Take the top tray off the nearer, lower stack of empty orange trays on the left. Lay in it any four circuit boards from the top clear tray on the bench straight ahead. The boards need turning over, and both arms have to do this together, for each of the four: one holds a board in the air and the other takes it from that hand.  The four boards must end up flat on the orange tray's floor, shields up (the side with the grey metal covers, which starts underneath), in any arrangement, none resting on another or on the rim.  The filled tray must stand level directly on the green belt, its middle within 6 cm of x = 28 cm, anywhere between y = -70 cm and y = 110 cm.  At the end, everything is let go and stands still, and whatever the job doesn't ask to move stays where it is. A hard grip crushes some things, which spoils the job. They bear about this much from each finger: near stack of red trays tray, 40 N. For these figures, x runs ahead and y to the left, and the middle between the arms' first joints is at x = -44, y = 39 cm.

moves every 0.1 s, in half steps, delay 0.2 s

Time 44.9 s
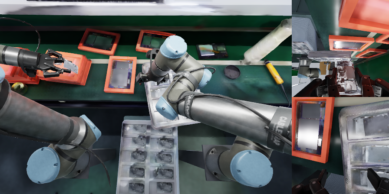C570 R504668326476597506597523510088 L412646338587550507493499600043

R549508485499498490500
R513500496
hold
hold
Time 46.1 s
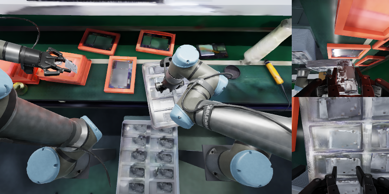C570 R527673318493600505599506514047 L410648340578562508493496600043

R500514500 L483522518508500546490
R500512500 L483522518506500545490
R500510500 L485522520506500543490
R500508500 L485520520506500543490
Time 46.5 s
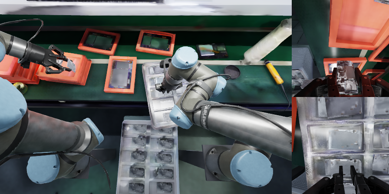C570 R527676318493600505599506514020 L407653344555583511497489599043

R500506500 L483520520506498543490
R498504500 L483518520506498545490
L483520520506498543490
R496502499 L485520520506500543490
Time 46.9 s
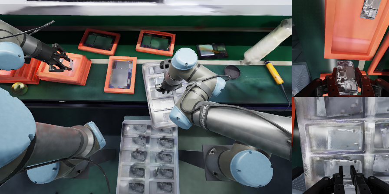C570 R527677318493600505599506514020 L404657348530594515500485599043

R496502499 L483518520504498543490
R494500501 L483518520502498545490
R494500501 L483518518502498545490
R492500499 L483520518502498545490
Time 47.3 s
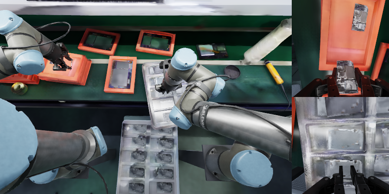C570 R527677318493600505599506514020 L401660352503598518504482598043

R494500499 L483518518502498543490
R494500499 L485516518501498538490
R494500499 L488514516501498536490
R494500499 L488514514500498532490
